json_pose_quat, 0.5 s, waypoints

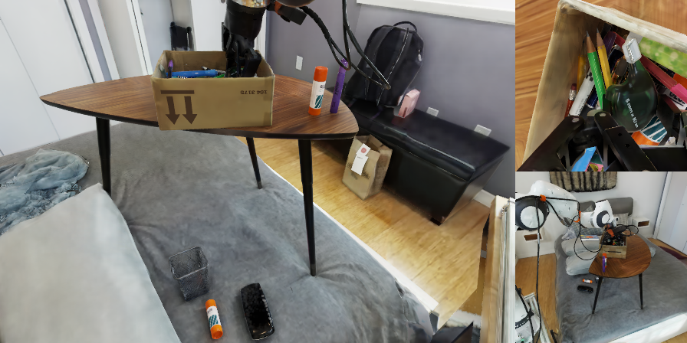R 713 63 69, 30 -13 -94, -86 38 -33, 43. Camera 296 548 275, 46 -65 -60, -80 -60 2
{"arm": {"position": [0.713, 0.063, 0.069], "rotation": [0.092, -0.540, 0.825, -0.141], "gripper": 0.043}}

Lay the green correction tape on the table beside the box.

{"arm": {"position": [0.714, 0.066, 0.137], "rotation": [0.088, -0.541, 0.825, -0.138], "gripper": 0.003}}
